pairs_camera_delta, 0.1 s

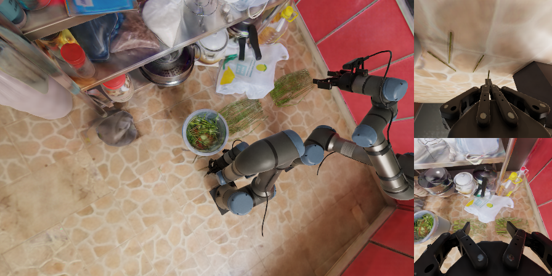R 523 -282 1002, -44 -38 81, 85 -45 26, 88. L 13 217 1374, -64 53 55, 69 72 10, 2. Camera 1404, 24 -8 -97

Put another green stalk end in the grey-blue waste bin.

L: position x=+10 y=-7 z=-20 rotation rx=+0.2 ry=+0.0 rz=+0.0 grip=-1
